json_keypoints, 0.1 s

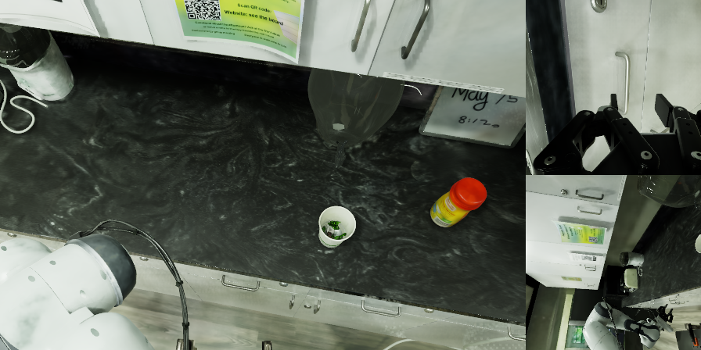R 375 363 -79, 76 -12 -64, -63 12 -77, 49. Camera 160 -94 1026, 44 0 -90, 1 -100 1
{"arm": {"points": [283.4, 378.1, -2.6, 396.2, 359.1, -52.6, 353.2, 367.2, -105.6]}}

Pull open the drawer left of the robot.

{"arm": {"points": [312.2, 377.3, -24.9, 418.7, 359.4, -82.8, 387.1, 364.6, -121.0]}}
